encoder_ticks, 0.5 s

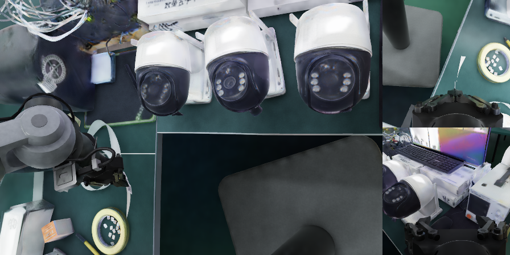R joints 83 -74 -87 116 3 -29 -78, 292 -448 190, 74 31 -60, 38 -92 -1, 89. L joints -44 -67 118 -104 -2 -19 55, 298 218 76, -30 25 -92, -4 96 28, 0. Camera 209 -290 693, 22 44 -87, -27 -83 -49
2989,1202,1061,3365,2087,1723,1158,89,1549,1289,3394,864,2023,1833,2673,0

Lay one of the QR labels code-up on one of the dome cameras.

2989,1202,1061,3365,2087,1723,1158,89,1513,1528,3399,814,2183,1741,2493,0
